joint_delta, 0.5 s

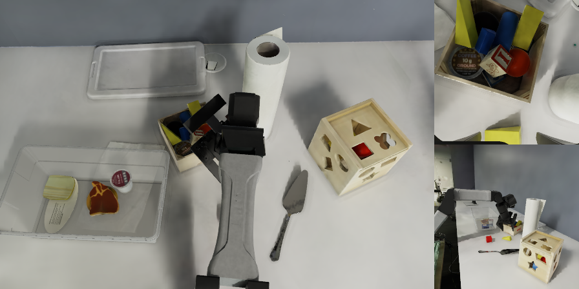R joints -7 129 128 -60 -16 -46, 521 -46 63, 49 21 -85, 64 -75 18, 74. Camera 142 -8 780, 51 0 -86, -2 -100 -1

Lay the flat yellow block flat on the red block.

R538465410888441823483
